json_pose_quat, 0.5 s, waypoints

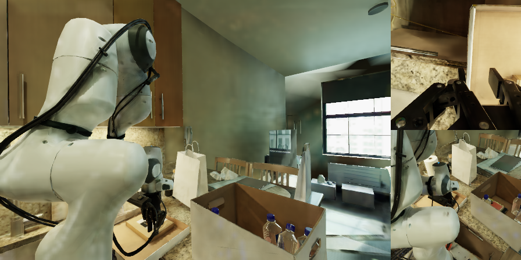R 310 180 138, -1 0 -100, 2 100 0, 32. Camera -105 -348 547, 81 59 0, 59 -81 -2
{"arm": {"position": [0.310, 0.180, 0.138], "rotation": [0.005, -0.008, -1.000, 0.001], "gripper": 0.032}}

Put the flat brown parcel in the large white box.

{"arm": {"position": [0.317, 0.186, 0.026], "rotation": [0.004, -0.018, -1.000, 0.002]}}
